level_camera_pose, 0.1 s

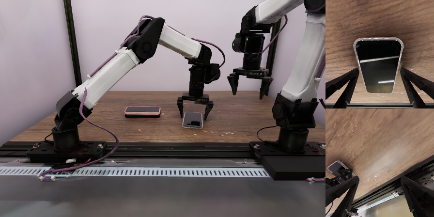R 306 178 690, 0 100 -1, 75 0 -66, 88. L 123 287 749, -5 100 -2, 98 4 -17, 87. Camera 303, 0 32 95, 100 0 0
R577545423500600499575500434088 L531572437495600498598504483087

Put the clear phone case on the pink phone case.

L531572437495600498598504483086
